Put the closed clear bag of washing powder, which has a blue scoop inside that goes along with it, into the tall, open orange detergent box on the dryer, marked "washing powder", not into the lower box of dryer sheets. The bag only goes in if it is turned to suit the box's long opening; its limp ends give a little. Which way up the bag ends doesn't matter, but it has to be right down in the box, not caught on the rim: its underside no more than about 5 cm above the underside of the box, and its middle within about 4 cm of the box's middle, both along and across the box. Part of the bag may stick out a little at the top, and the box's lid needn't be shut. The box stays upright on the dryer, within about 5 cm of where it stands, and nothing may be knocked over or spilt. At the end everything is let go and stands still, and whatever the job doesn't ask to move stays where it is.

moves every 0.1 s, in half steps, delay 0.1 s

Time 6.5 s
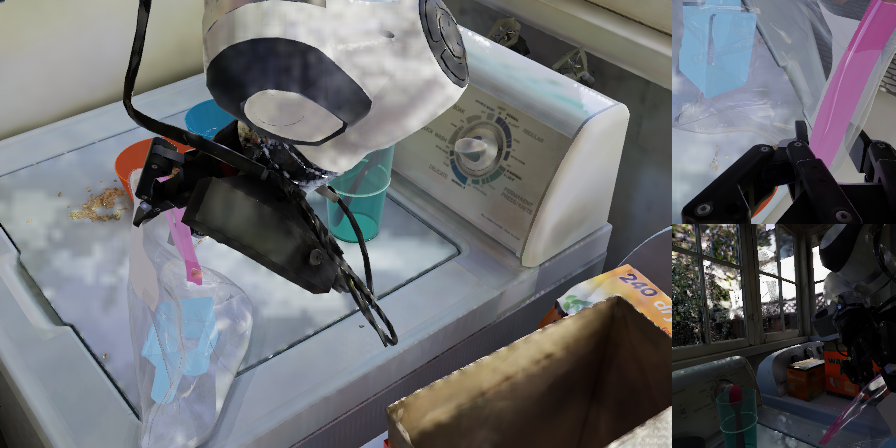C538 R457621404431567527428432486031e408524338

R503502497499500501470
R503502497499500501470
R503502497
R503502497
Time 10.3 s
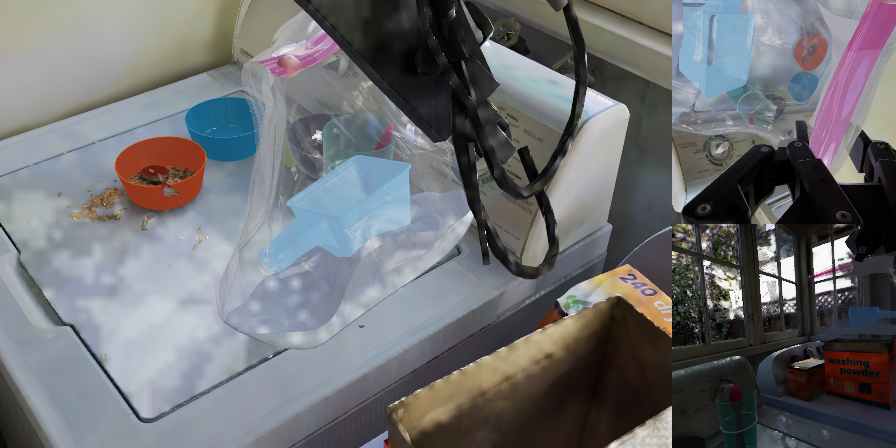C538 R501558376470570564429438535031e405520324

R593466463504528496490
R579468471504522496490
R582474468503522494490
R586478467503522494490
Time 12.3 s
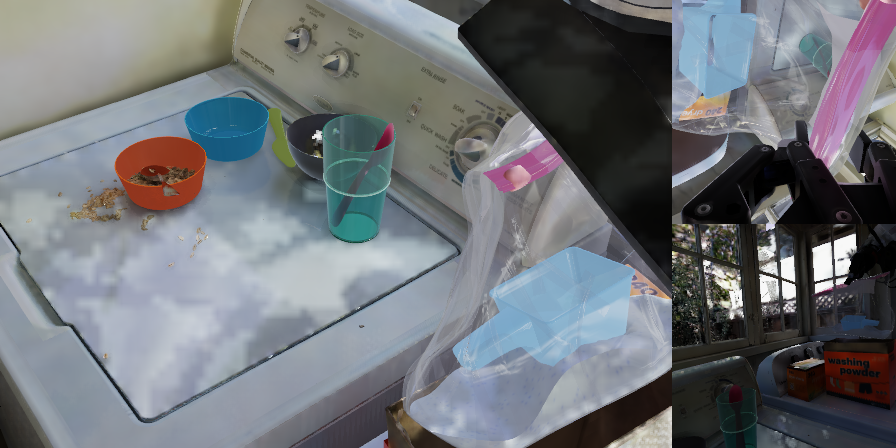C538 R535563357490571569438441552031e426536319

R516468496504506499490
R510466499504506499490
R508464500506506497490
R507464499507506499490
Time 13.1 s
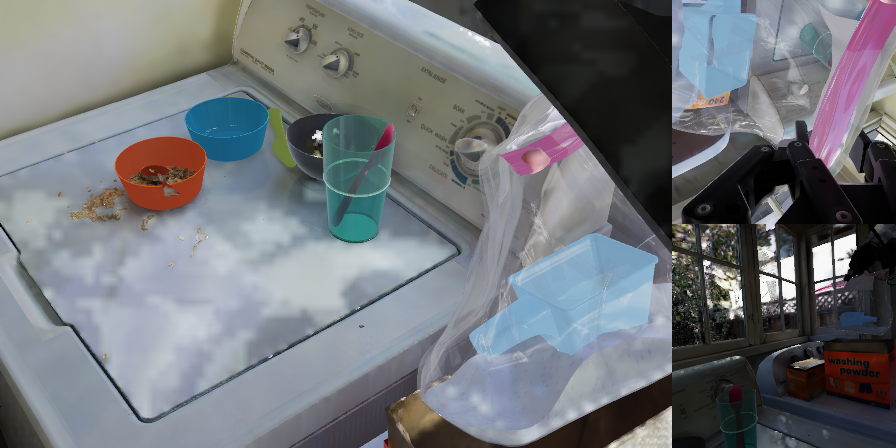C538 R537559356492570571439441552031e427537318

R501504504
R500506503
R501504501
hold
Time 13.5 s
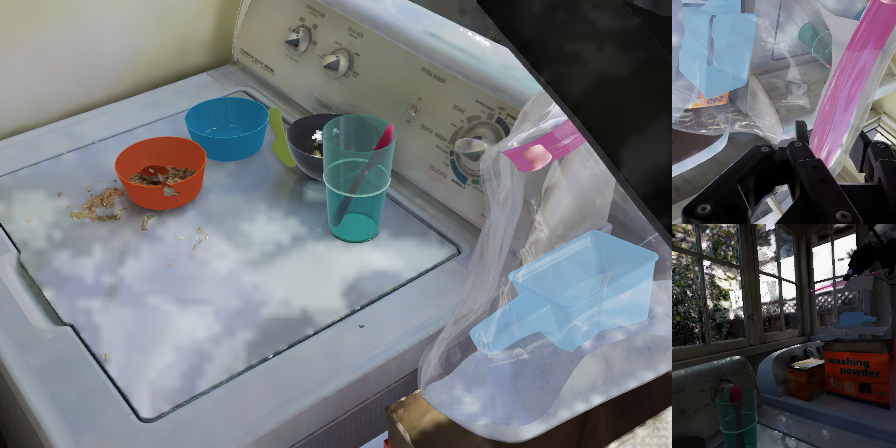C538 R537559356492570571439440552031e428537318

hold
hold
hold
hold
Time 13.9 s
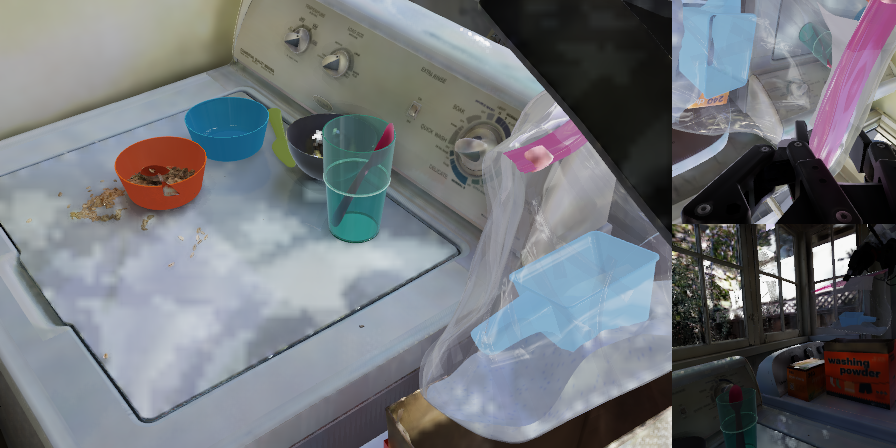C538 R537559356492570571439441552031e428538318

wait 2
R500520497504500501490
R501538496506500503490
R503556494507500504490
R503568492510500504490
R506572491510500501490
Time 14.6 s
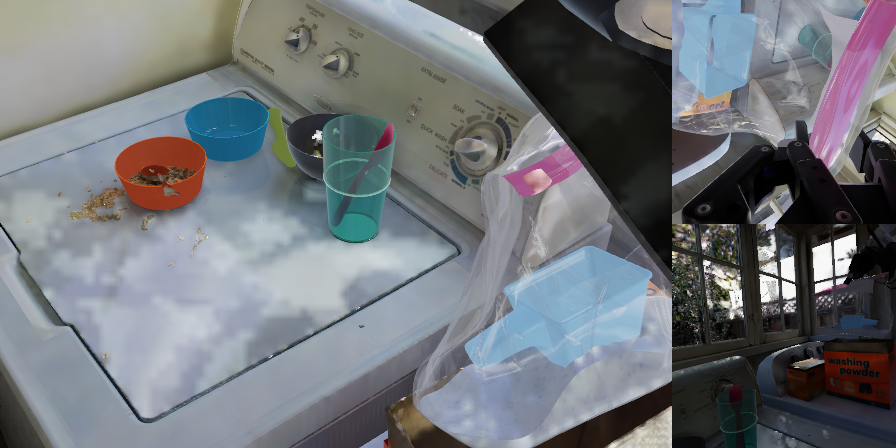C538 R537563355490569572441438552031e428538317

R507572490511500500490
R507574490513500499490
R506574491513500499490
R507580490513500499490
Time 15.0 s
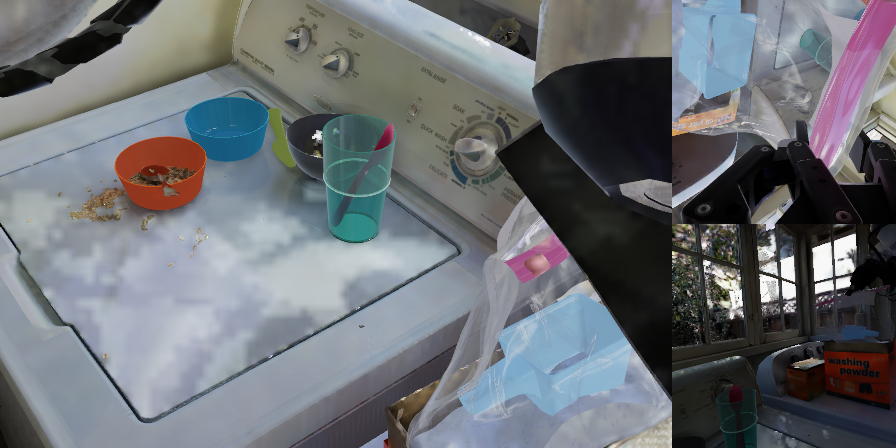C538 R538573353488566575443434549031e430539316

R507586490514500500490
R504592493511500497490
R501598496507502496490
R500598500506502494490
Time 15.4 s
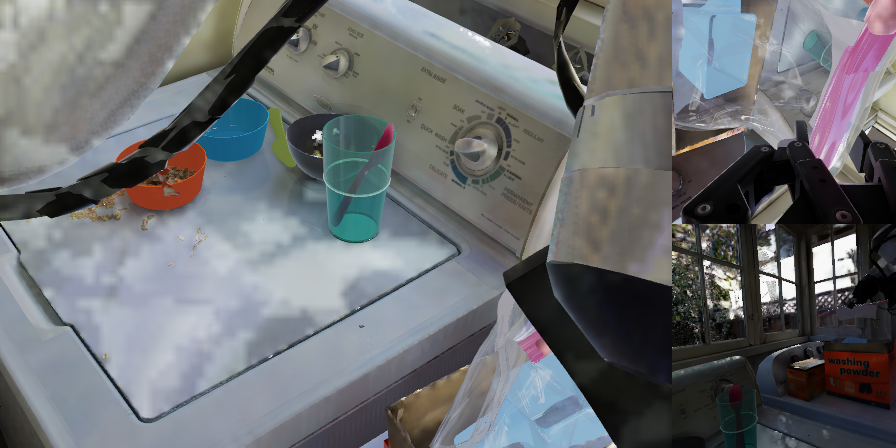C538 R540585351487561578445430546031e431541315

R494590506504502493490
R492568509501502493490
R490558507501500493490
R489550509501500493490
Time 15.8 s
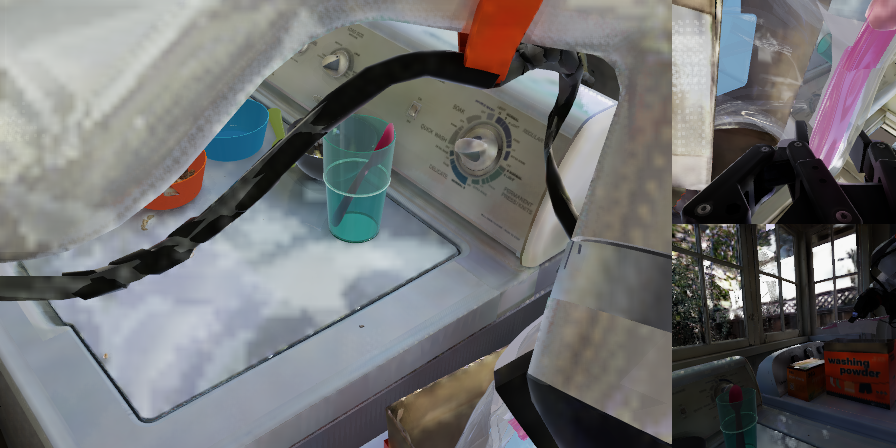C538 R541597350488560579445430546031e432542315

R489546509501500493490
R490544510501500493490
R490538510499500493490
R490534510499500493490
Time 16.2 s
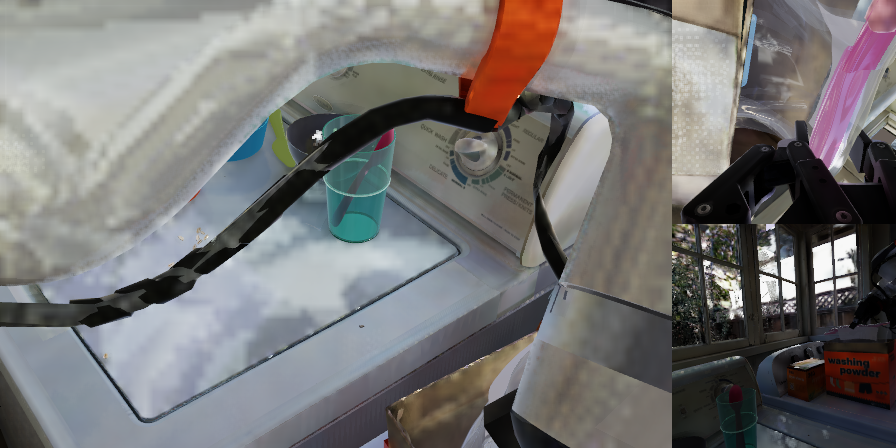C538 R540603350489560579445430545031e432542316

R490532510499500493490
R490532510499498493490
R490532510499498493490
R490530510499498493490
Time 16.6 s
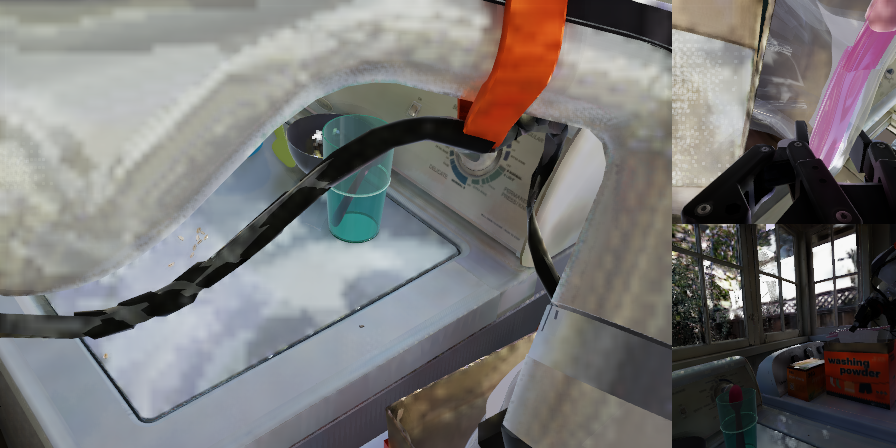C538 R540606350490560580445430545031e432542316

R492526509500500494490
R492522509
R492518509
R492516509499498493490
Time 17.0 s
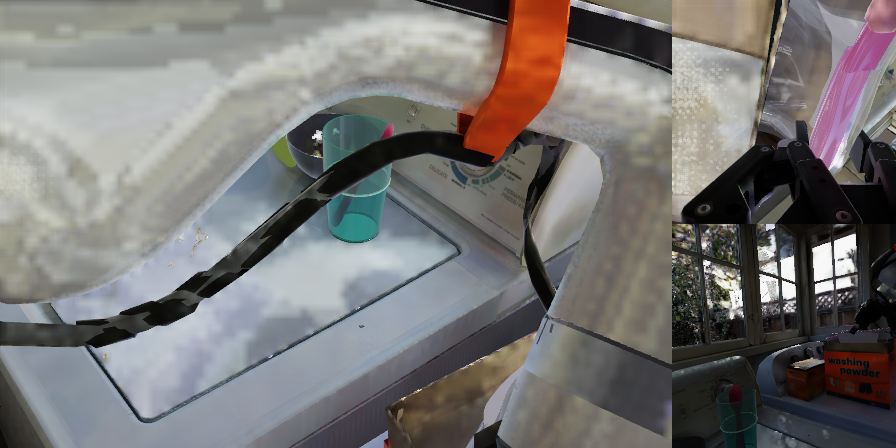C538 R540607350490559580445430545031e432542316

R492516509499498493490
R492512509
R489508506
R489500503
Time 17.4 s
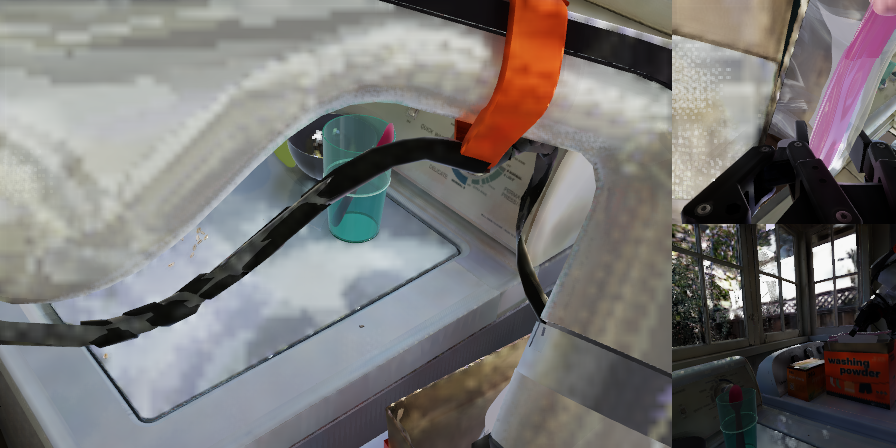C538 R540609351491560579443431545031e432542316

R492496500
R493494499
R496496499
hold
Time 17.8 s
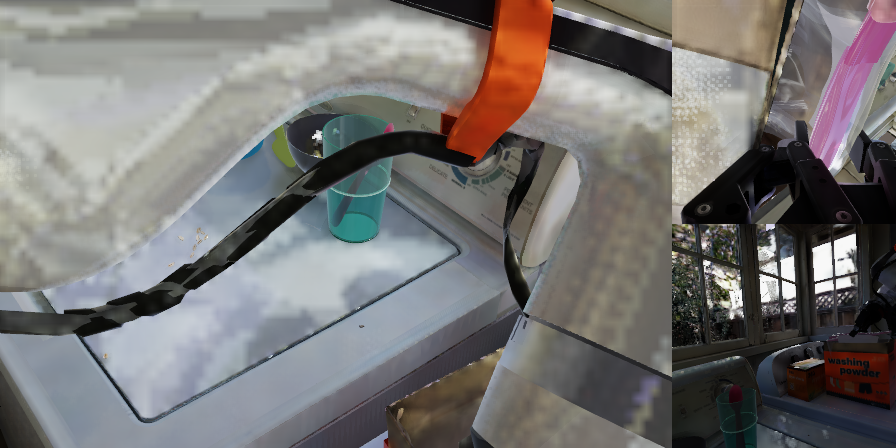C538 R539609351491560580443432545031e431541317

hold
hold
hold
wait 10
R501498499499500501517
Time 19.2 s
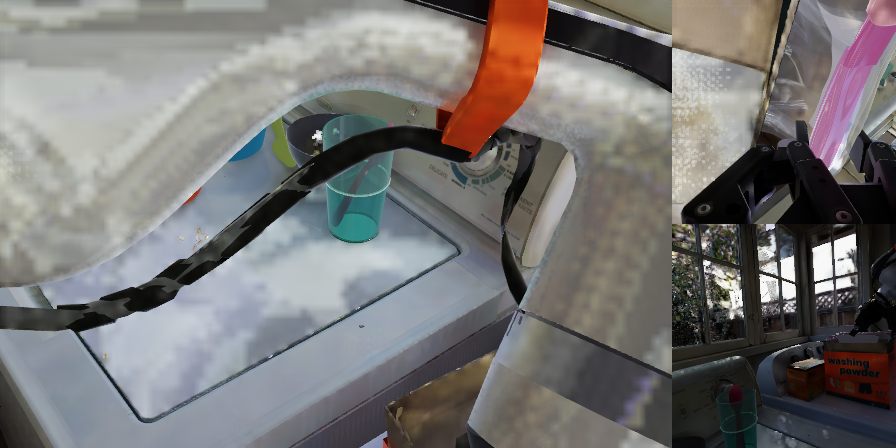C538 R539609351491560580443432545031e430540317

R501494499499500501517
R507486487499500501517
R514478474499500501509
R517458455
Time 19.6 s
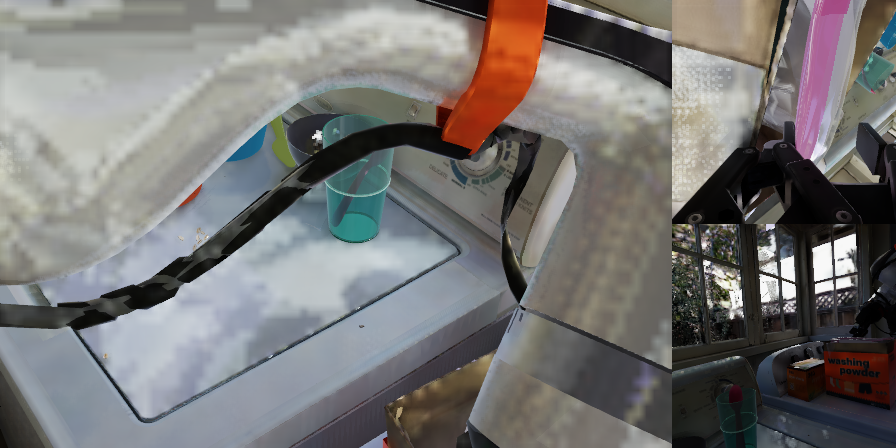C538 R539608351492560579442432545047e430540317

R515442439497500500500
R512428425490500496500
R508422421483500492500
R502426429482500490537
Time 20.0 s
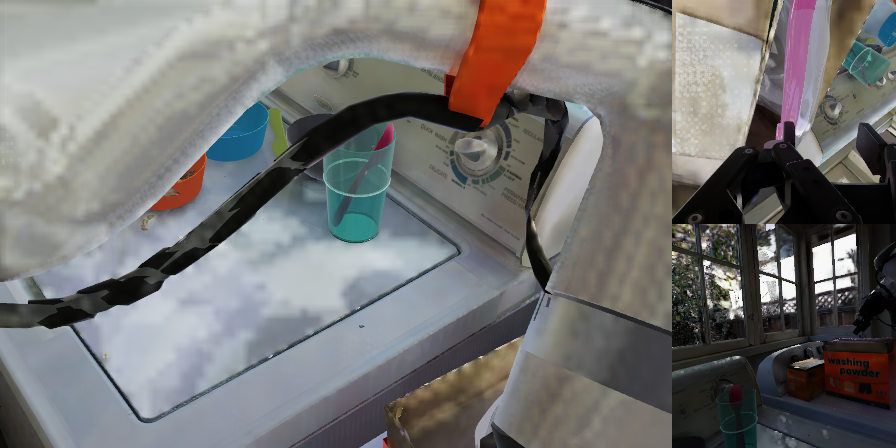C538 R541600344494562578440435547047e430540315

R495430442483502492537
R493452462489502497533
R493474476494502500524
R494494486499502504514
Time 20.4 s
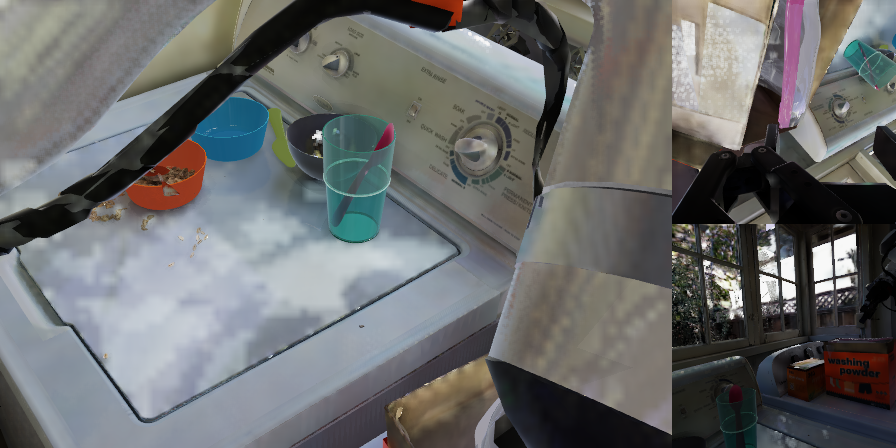C538 R542590336498569573436443551074e427537313

R496504490500502506505
R494506492
R494506492
R497506492
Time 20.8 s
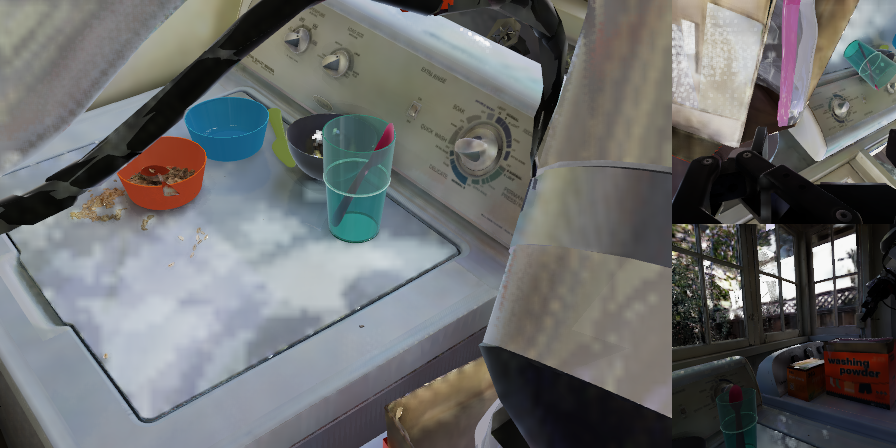C538 R541589336498569572436443552084e427537313

R499504493
R500502497
hold
hold
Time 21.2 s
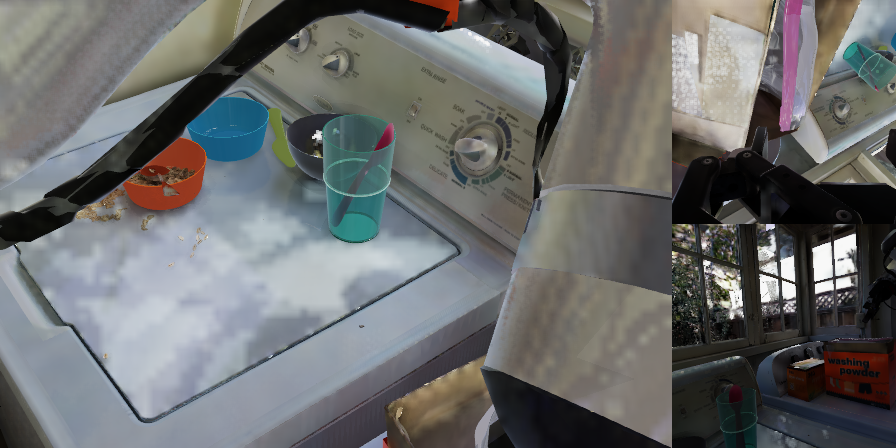C538 R541590335497569573437442552084e427537313

R503496503
R503496503
R503498503
hold
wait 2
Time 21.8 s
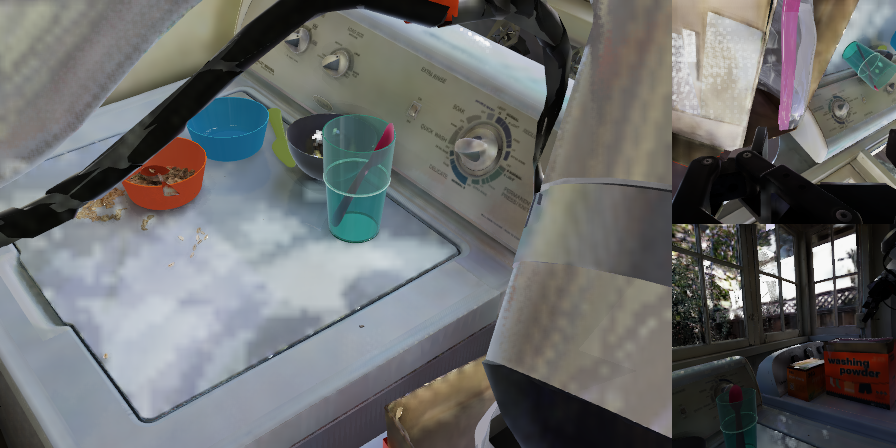C538 R541590335497569573437442552084e427537313

hold
hold
hold
hold
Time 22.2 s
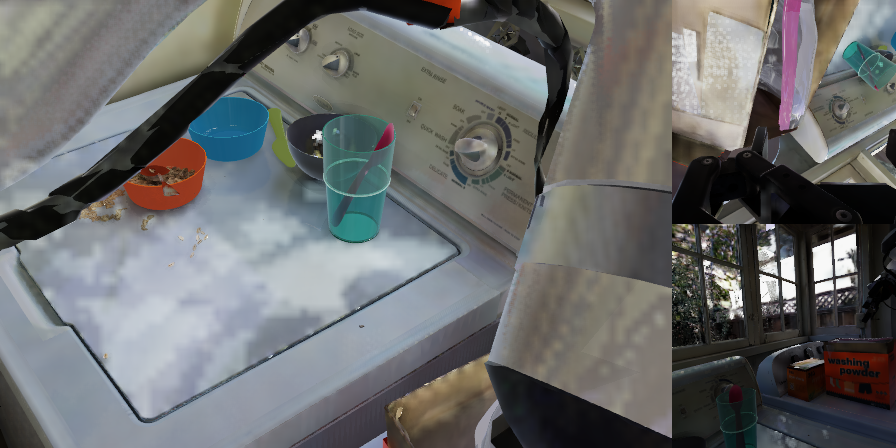C538 R541590335497569573437442552084e427537313

hold
hold
hold
hold
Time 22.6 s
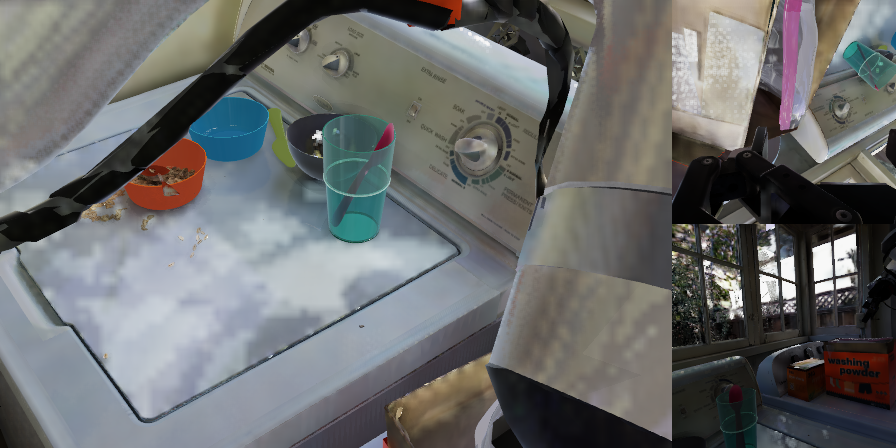C538 R541590335497569573437442552084e427537313

hold
hold
hold
hold
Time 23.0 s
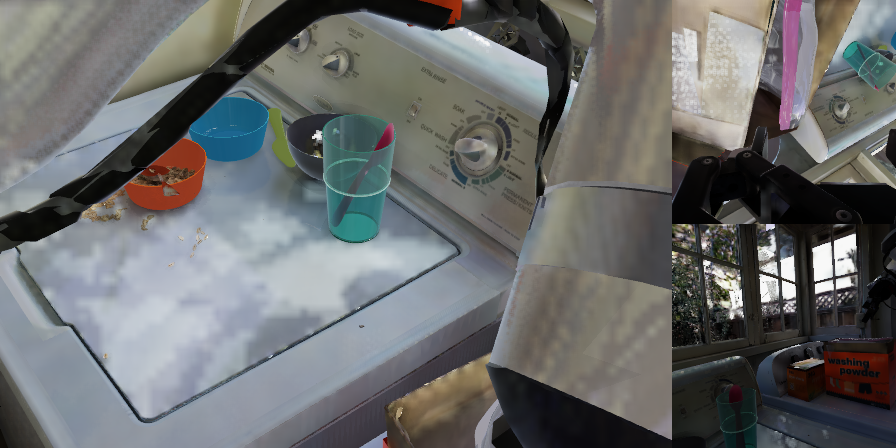C538 R541590335497569573437442552084e427537313

done
